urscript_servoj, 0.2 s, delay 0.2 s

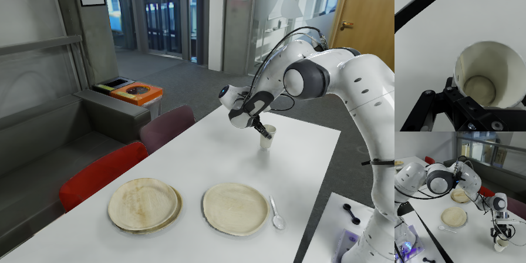R joints -22 48 -8 -86 -42 117 -51, 511 -446 90, -44 -55 -71, -76 65 -2, 73. Camera 131 591 727, 53 -67 -51, -78 -62 0
servoj([-0.3804, 0.8371, -0.1315, -1.5091, -0.7272, 2.0334, -0.8978])
rq_move(42)

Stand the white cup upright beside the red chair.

servoj([-0.3800, 0.7547, -0.1250, -1.5395, -0.7142, 1.9755, -0.9519])
rq_move(41)
